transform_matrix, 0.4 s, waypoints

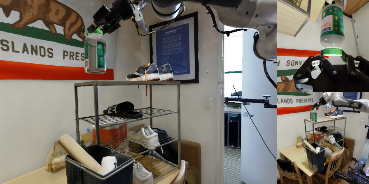R 629 321 808, 74 36 -56, -43 90 1, 59. Camera 138 710 606, 60 -80 -4, -80 -60 -2
matrix: -0.511 -0.435 0.742 0.629 -0.241 0.901 0.362 0.321 -0.825 0.007 -0.565 0.808; gripper: 0.059

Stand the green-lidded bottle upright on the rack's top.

matrix: -0.545 -0.263 0.796 0.747 -0.146 0.965 0.219 0.205 -0.825 0.003 -0.564 0.807; gripper: 0.019
